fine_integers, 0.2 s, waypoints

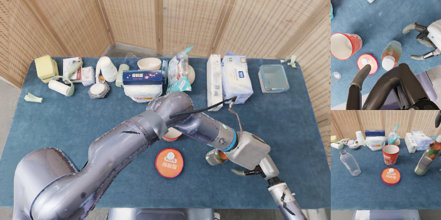R 326 -279 99, 17 97 -15, 99 -17 -2, 79, tips -33 74 137, -35 146 137, -34 79 81, -47 80 67, -56 85 47. L 335 -218 262, 9 15 -98, -49 -86 -17, 56, tips 26 85 127, 41 137 136, 33 86 75, 49 85 63, 61 85 46. Camera 231 -14 828, 36 0 -93, 3 -100 1
32590,-27944,9885,-14642,-12132,-12341,7884,-3281,7368,13749,-3484,14628,13654,-3448,7871,8065,-4671,8020,6729,-5587,8499,4699,33508,-21754,26157,-28736,7638,-676,5598,2579,8516,12731,4141,13749,13571,3296,8636,7537,4908,8463,6299,6070,8514,4600

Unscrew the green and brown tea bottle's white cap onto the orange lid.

32867,-26113,9909,-14641,-12138,-12339,8481,-3278,7391,13739,-3486,14619,13654,-3451,7871,8069,-4671,8020,6729,-5586,8499,4699,33496,-21768,26147,-28745,7627,-655,5488,2580,8515,12732,4141,13751,13571,3287,8643,7523,4908,8463,6298,6070,8514,4599
